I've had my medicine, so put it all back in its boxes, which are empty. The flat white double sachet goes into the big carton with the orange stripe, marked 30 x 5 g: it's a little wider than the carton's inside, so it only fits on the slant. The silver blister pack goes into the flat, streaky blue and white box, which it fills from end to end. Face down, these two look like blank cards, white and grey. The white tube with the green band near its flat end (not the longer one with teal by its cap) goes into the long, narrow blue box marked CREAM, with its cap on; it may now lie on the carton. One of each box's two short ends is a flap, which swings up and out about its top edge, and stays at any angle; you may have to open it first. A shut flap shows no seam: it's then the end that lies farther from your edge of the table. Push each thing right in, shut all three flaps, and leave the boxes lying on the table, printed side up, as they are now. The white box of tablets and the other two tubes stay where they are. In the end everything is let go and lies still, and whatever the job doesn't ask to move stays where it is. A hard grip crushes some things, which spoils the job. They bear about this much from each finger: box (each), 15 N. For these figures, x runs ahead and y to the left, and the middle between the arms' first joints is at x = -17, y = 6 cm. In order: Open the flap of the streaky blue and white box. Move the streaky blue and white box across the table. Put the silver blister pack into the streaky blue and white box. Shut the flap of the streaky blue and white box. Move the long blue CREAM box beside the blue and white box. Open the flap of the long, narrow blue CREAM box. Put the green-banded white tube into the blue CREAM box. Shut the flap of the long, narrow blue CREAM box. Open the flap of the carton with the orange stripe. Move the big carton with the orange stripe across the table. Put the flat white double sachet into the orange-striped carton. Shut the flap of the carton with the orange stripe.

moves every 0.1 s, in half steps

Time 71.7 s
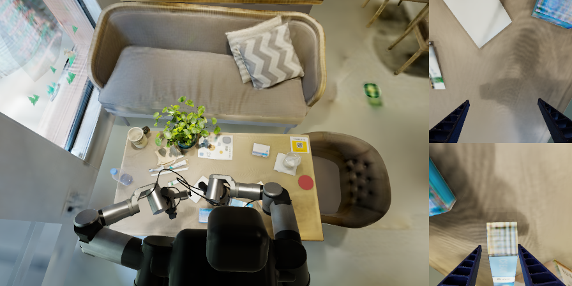C567 R521828293524597491529501596050e559741285 L445815289516599505530500405094e386717255

R506500504
R504500502
R504500502
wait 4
R502500500500500498495
R500500500500500500495
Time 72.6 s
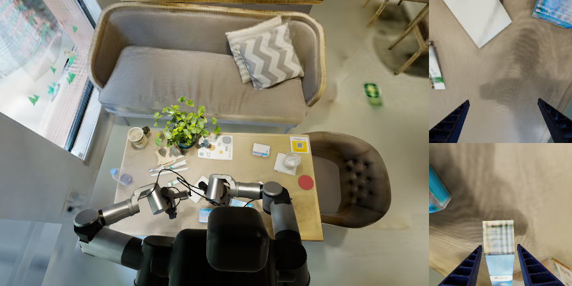C567 R522827294525596492529500596049e559740286 L445815289516599505530500405094e386717255

R498500498500498500494
R498500498500498500494
R500500500500500500494
R500500500500500500494
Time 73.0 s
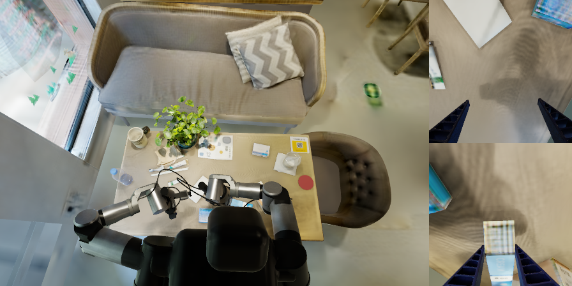C567 R522828294525597492529500596041e559740286 L445815289516599505530500405094e386717255

R500500500500500500494
R500500500500500500494
R500500500500500500495
R500500500500500500495
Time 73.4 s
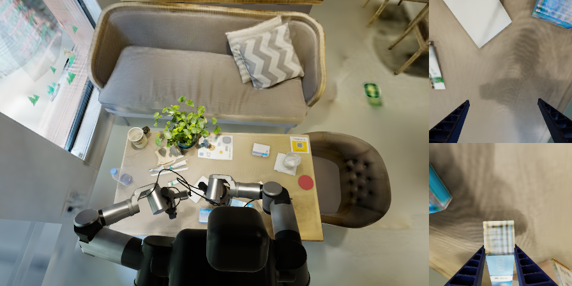C567 R522828294525597492529500596039e559740286 L445815289516599505530500405094e386717255

R498500502503500508507
R496498502505498516500
R496498500508498527500
R494498500509500535500e587490493
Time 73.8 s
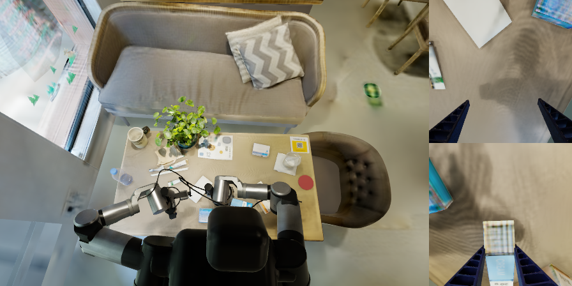C567 R521827295511599497528499596039e569739285 L445815289516599505530500405094e386717255

R496496496509500537500e596490484
R496498496509498537500
R495498494509500537500
R496498496511500537500
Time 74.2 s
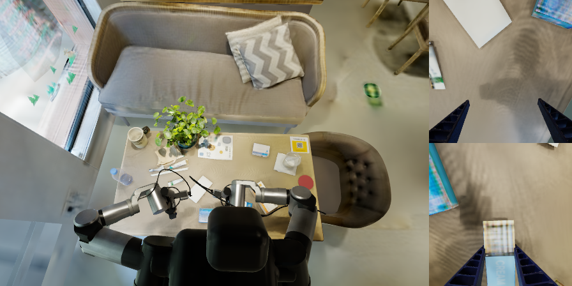C567 R520827295484599505528499596039e588738279 L445815289516599505530500405094e386717255

R496498494509500539500
R498498494509500537500
R498496496509500537500
R498496494509500537500
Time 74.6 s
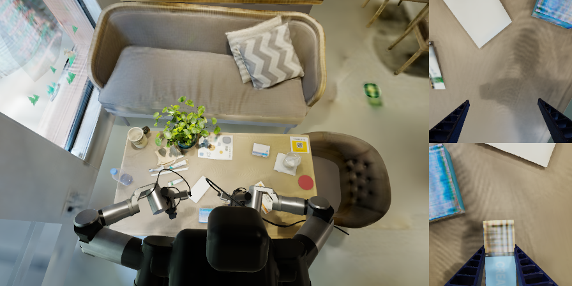C567 R519826295457590512527500596039e603737268 L445815289516599505530500405094e386717255

R502498498509502537500
R500498498509502537500
R504502498508502527500
R504504496504502520500
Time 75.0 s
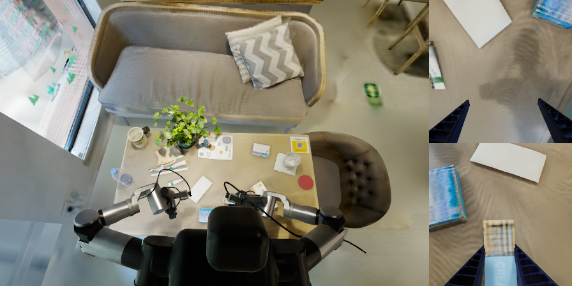C567 R519825295439577518527499596039e612735259 L445815289516599505530500405094e386717255

R502502496501502510514
R506504498500502500512
R500500498500500500508
hold
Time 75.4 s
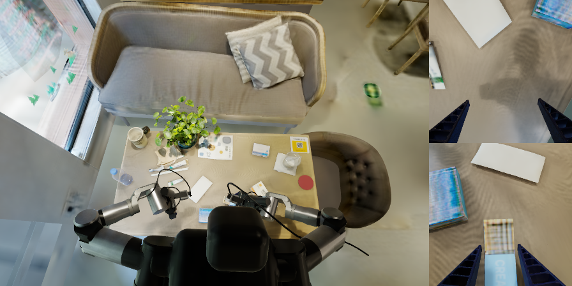C567 R519826295436574519528500596050e613735258 L445815289516599505530500405094e386717255

hold
hold
R502502500497500492500
R502502500495500486500
R494496504494500475500
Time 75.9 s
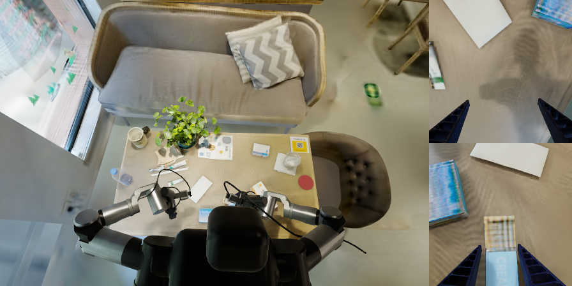C567 R520827294443581516529501596050e610736260 L445815289516599505530500405094e386717255

R498498502491500467500
R492492505493498467500
R498494506493498465500e442518549
R496496504491498465500e434518551
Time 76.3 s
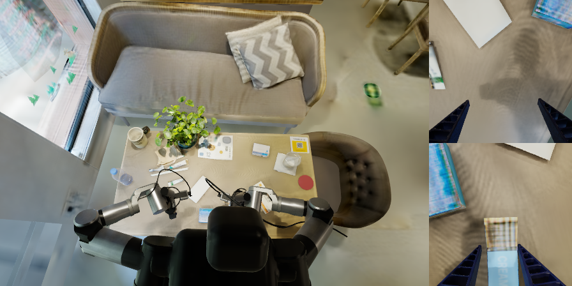C567 R520827293466593510528500596050e600739269 L445815289516599505530500405095e386717255

R498498506491500465500
R499498508491500463500
R500500502489498463500
R500500504491498463500
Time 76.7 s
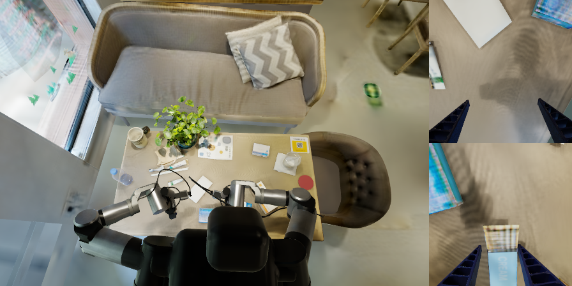C567 R520827294492600502528501596050e583740280 L445815289516599505530500405095e386717255

R504500504491500463500
R504500504491500463500
R504500506491500463500
R502500504492500469500
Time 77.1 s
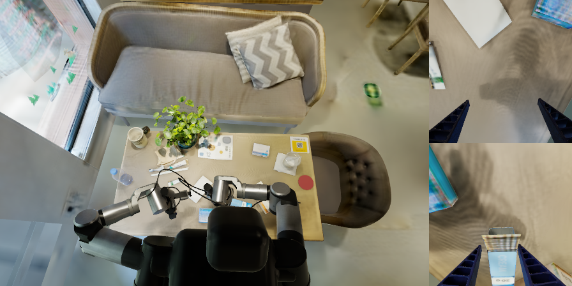C567 R521827294518598495527500596050e565740285 L445815289516599505530500405095e386717255

R502500504494502477500
R504500502497502488500e467484511
Re489484509
R504500506
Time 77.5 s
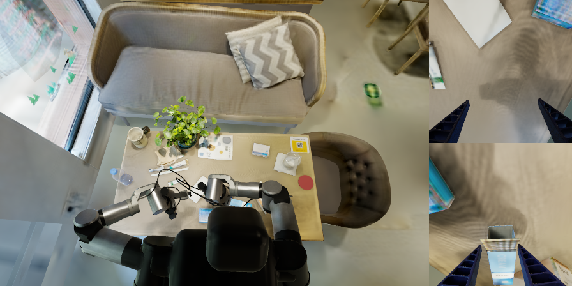C567 R521827294525596492528500596050e558738287 L445815289516599505530500405095e386717255

hold
hold
hold
hold
R496500502
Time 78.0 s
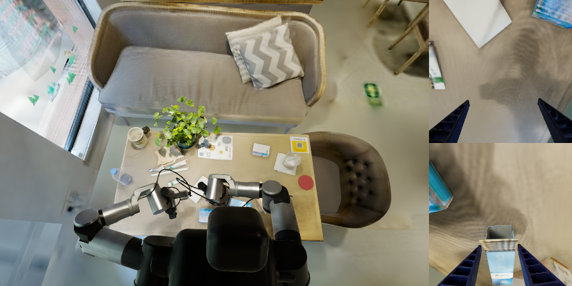C567 R521827294525596492528500596050e558738287 L445815289516599505530500405095e386717255

R492500503500498500500
R494500502500496500495
R498500502500498500495e498490506
R500500500500500500494e500490506
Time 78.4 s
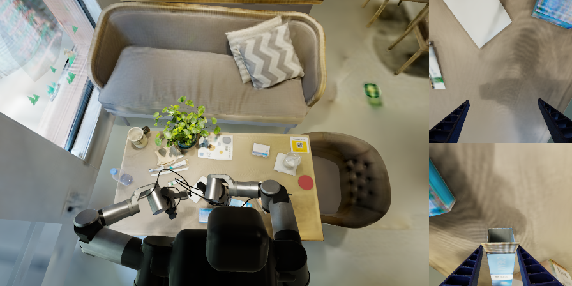C567 R520827294525597493527500596046e557738287 L445815289516599505530500405095e386717255

R502500502502500500494
R502500500500500500494
R500500500500500500494
R500500500500500500494
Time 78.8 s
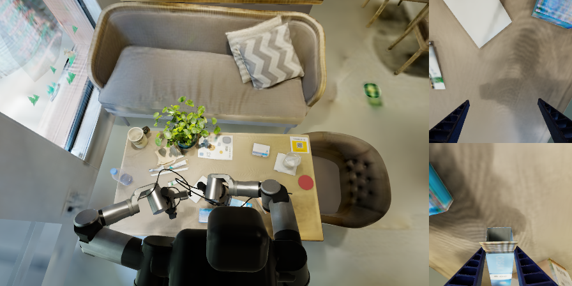C567 R520827295525597493527500596039e557737287 L445815289516599505530500405095e386717255

R500500500500500500494
R500500500500500500495
R500500500500500500495
R498500500501500508507
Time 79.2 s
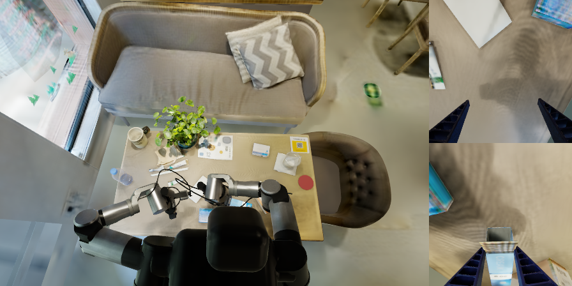C567 R520827295524597493527500596039e559737287 L445815289516599505530500405095e386717255

R498498500505500514500
R500496500508500525500
R496496498509500535500
R498498498509500537500
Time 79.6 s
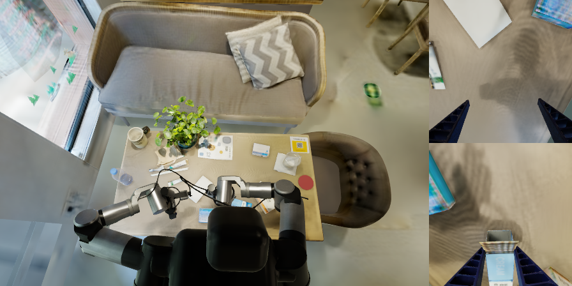C567 R520826295508600498527499596039e570736287 L445815289516599505530500405095e386717255

R496498496509498537500
R498498496509500537500
R498496496509500535500
R498496496509500535500
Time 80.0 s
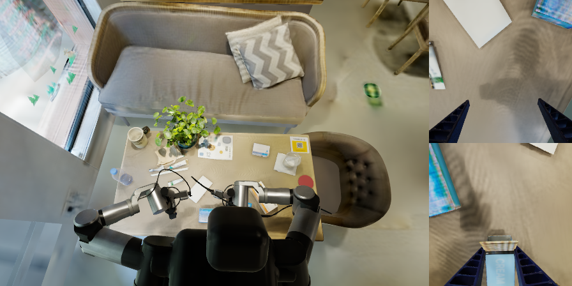C567 R520826295482598506527499596039e589736280 L445815289516599505530500405095e386717255

R498498496509500537500
R502500496509500535500
R502498496509500535500
R502498498509500535500
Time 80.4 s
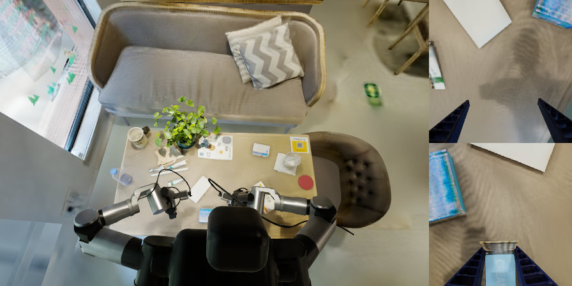C567 R519825295456589512526500596039e604735269 L445815289516599505530500405095e386717255

R504500498509502535500
R504500498506502527500
R506502500505502518500
R504502500503500510514
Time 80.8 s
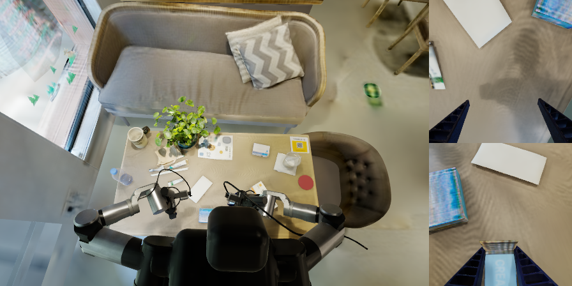C567 R518824295438577517527500596041e611733261 L445815289516599505530500405095e386717255

R506506496500500502512
R502502498500500500508
hold
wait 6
R500482502 L495506518500498500495
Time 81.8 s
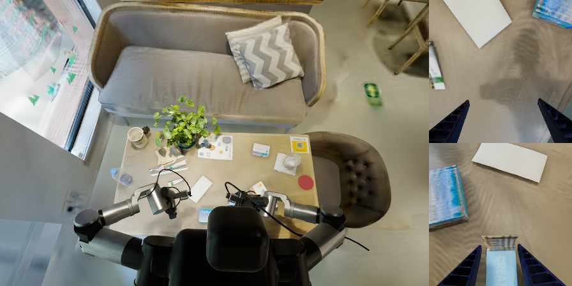C567 R519825295438577517527500596050e612733260 L445815289516599505530500405095e386717255

R500462502 L491514537500498500495
R508446503500502498510 L487520559502500500493
R516442501498504496510 L487524567502500500493
R518446501498504496506 L485522563500498500493
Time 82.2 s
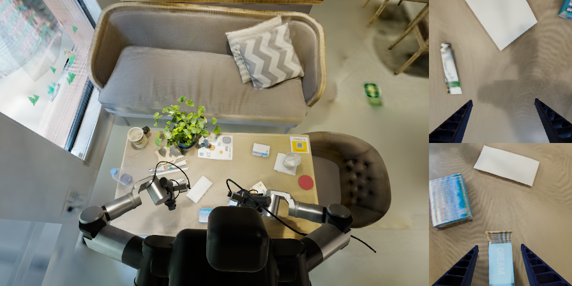C567 R522815295440578518529501596059e616726260 L442819301517598505530500405085e389721259

R536456503499506492500 L485516561500498500493
R556466501497508486500 L483514565500498500493
R560470501497510486500 L483512563500498500493
R560480501495510486500 L485516559502498502493
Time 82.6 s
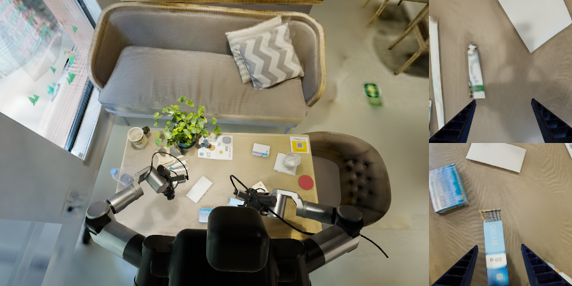C567 R533809294449584519535500594059e620718258 L440823313517598505530500405076e393725264

R566492499493512483500 L488522553502500502493
R568494502495512484500 L488526547500500500493
R568496500493512485500 L489520533498498500493
R570498500493512485500e514476479 L492514521500498500493
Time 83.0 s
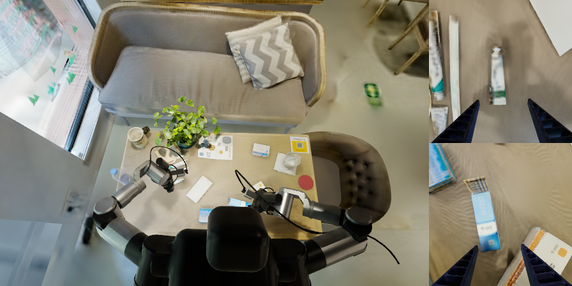C567 R547808294461590519544500590059e623711255 L438827321517598505530500405066e397728268

R570498502493512483500e512480481 L495512514500500500493
R542498499497508492500 L497508508500500500493
R532498501496506494500 L500502504500500500494
R538498499495506492500
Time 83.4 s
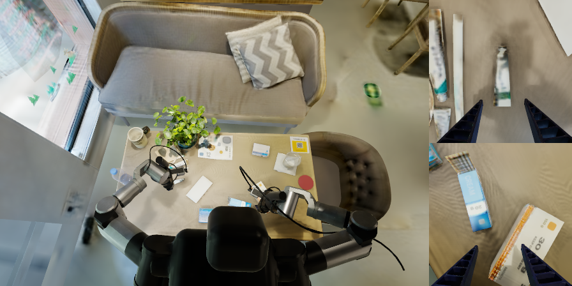C567 R557808293468593517549501587059e625707252 L437828323517598505530500405058e398729269

R540496503497506492500
R532496505498506494500
R524498502498504494500
R520498502498504496500
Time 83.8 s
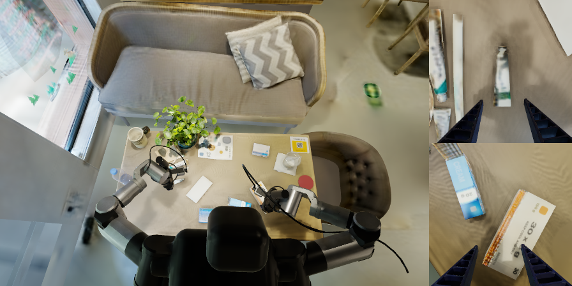C567 R563807293473595516552500585059e625705251 L437828323517598505530500405057e398729269

R512498503
R510498503498502498500
R510496503
R512496505500502496500
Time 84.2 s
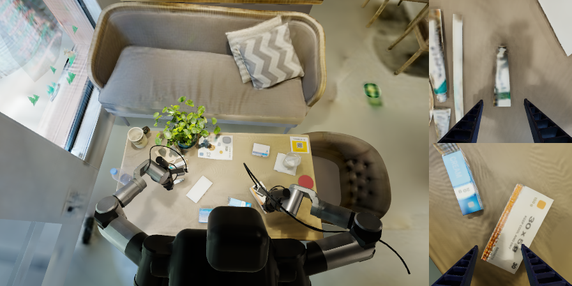C567 R565807293475596515553500585059e625704251 L437828323517598505530500405057e398729269

R512498503
R510498501498500498500
R510498501
R506498504
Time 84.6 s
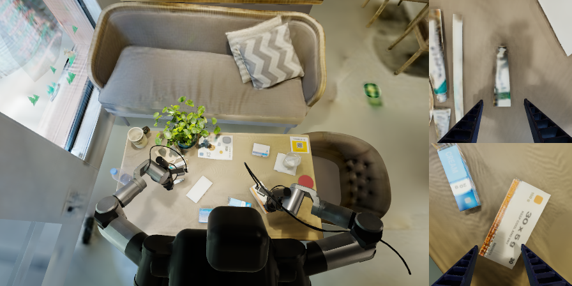C567 R567807293476596515554500584059e625703251 L437828323517598505530500405057e398729269

hold
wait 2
L498512500500502500492
L498522502500504500492
L498530502500502502490
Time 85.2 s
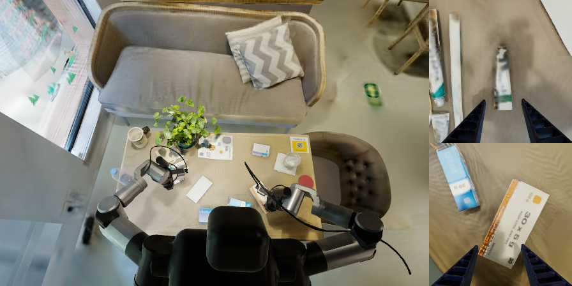C567 R567806293476596515554500584059e625703251 L437831323517598505528500404049e400731269

L496534502500502502494
L498524500
L496514498
L498506500
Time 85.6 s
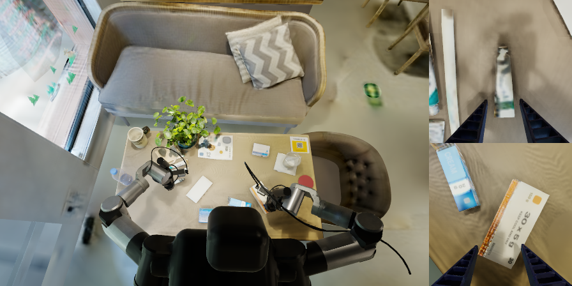C567 R567806293476596515554500584059e625703251 L437835323516599505527500404045e401733270

hold
hold
hold
L500500500500500500492
L500500500500500500492
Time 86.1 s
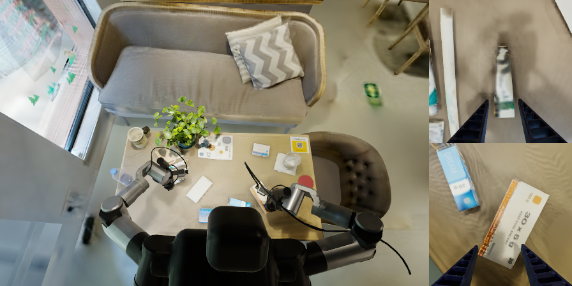C567 R567806293476596515554500584059e625703251 L437835323516599505528500404042e401733270

L500500500500500500484
L500500500500500500484
L500500500500500500484
L500500500500500500484
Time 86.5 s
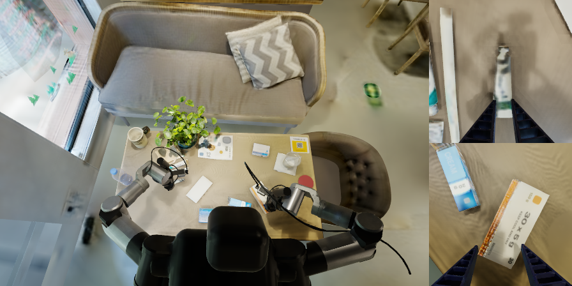C567 R567806293476596515554500584059e625703251 L437835323516599505528500404022e401733270

L500500500500500500486
L500500500500500500486
L500500500500500500492
L500500500500500500492
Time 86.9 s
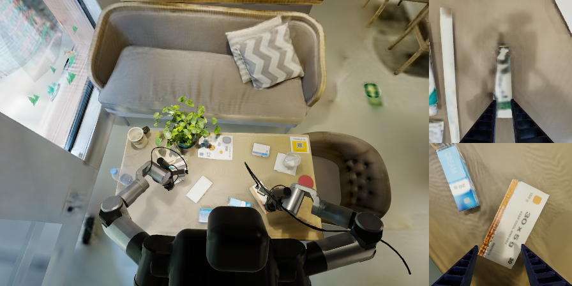C567 R567806293476596515554500584059e625703251 L437835323516599505527500404022e401733270

L500484500500500500492
L500470500
L500460502
L502460502
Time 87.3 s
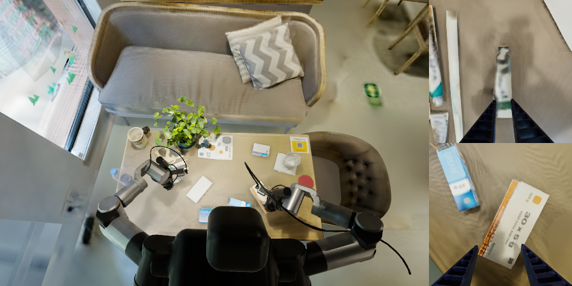C567 R567806293476596515554500584059e625703251 L437831323516599504527500404022e400731269

L502476502
L504490504
L502496502
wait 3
L521494494500504500490
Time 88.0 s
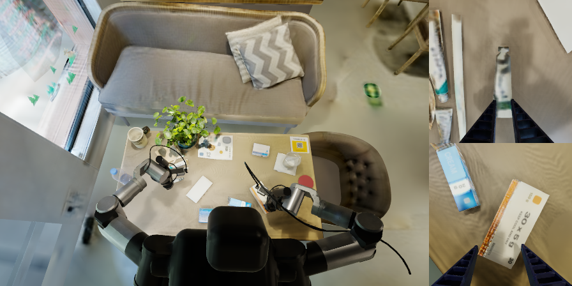C567 R567806293476596515554500584059e625703251 L438827323516599504527500404022e399729270

L541488487500510500490
L560492479500516500490
L566496473500518500490
L569498471500518500490
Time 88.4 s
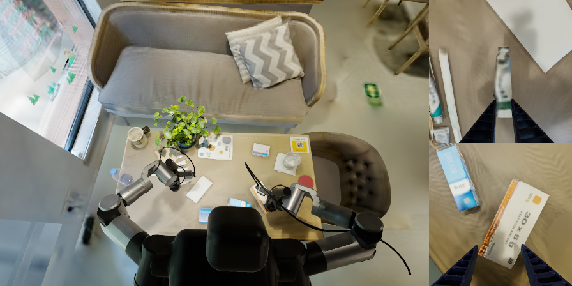C567 R567806293476596515554500584059e625703251 L449826319516599503517500402022e401731271

L566498475500518500490
L568500473498518500490
L566500473500516500490
L566500475500516500490
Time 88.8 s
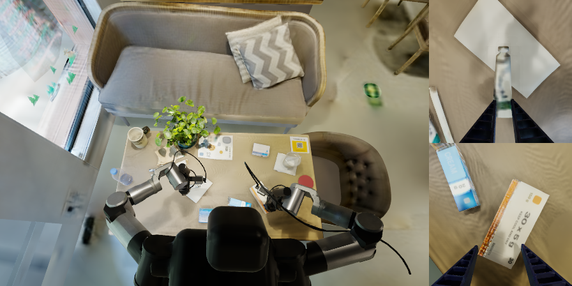C567 R567806293476596515554500584059e625703251 L463825314517599501506500400022e406734275

L568502473500518500490
L566502475500518500490
L566502473500518500490
L566500475500518502490
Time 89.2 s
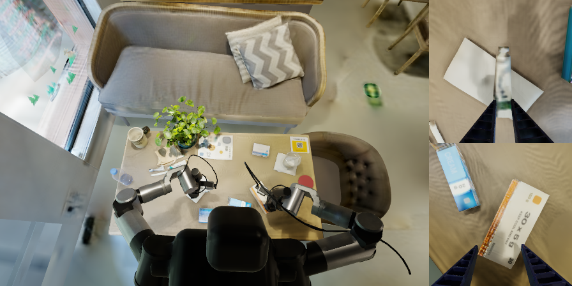C567 R567806293476596515554500584059e625703251 L477826309516599499493500400022e413737278

L566500473500518500490
L564508475500516500490
L558514477500516502490
L550516480500514502490
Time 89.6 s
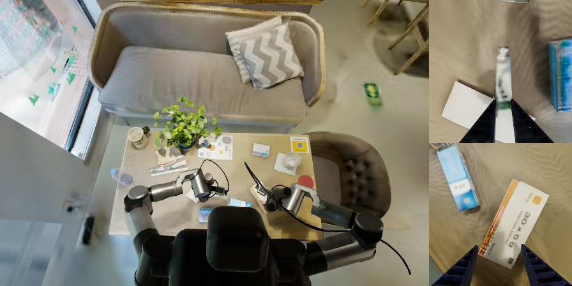C567 R567806293476596515554500584059e625703251 L489827305516599497483500401022e422741281

L527510488500508500490
L517514491500504500490
L519518493500504502490
L521520490
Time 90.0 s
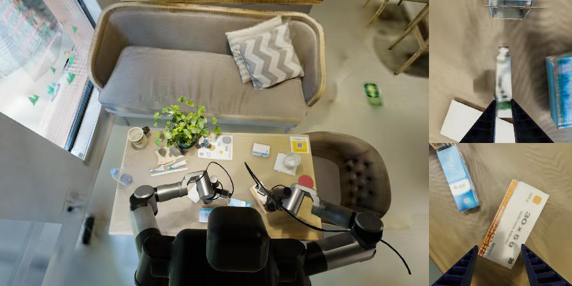C567 R567806293476596515554500584059e625703251 L495830302516599496479500402022e427743282

L514516495500504500490
L510512495
L506508496
L508508495
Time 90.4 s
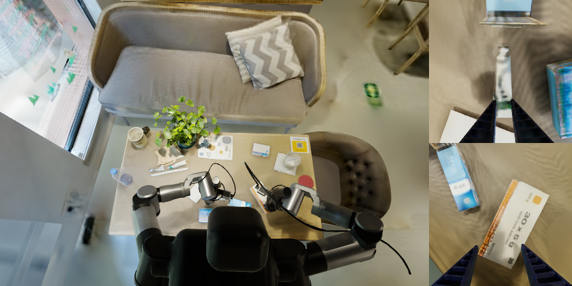C567 R567806293476596515554500584059e625703251 L497831302516599496477500403022e429744282

L508506497
L510506495
L508506497
L506504496
